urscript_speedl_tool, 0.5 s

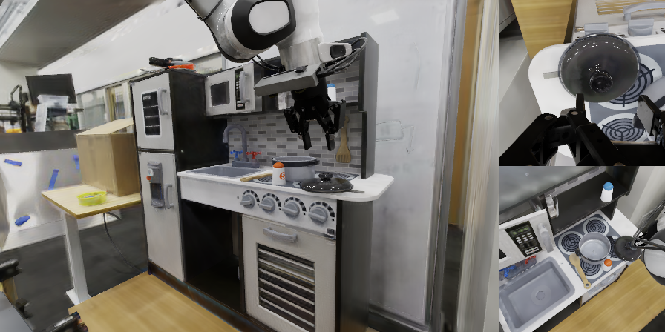R 157 40 556, 24 94 22, -69 1 72, 56. Camera 146, 0 15 99, 100 3 0

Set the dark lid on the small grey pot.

speedl(in_tool([0.000, 0.000, -0.001, 0.00, 0.00, 0.00]), a=5)
rq_move(94)
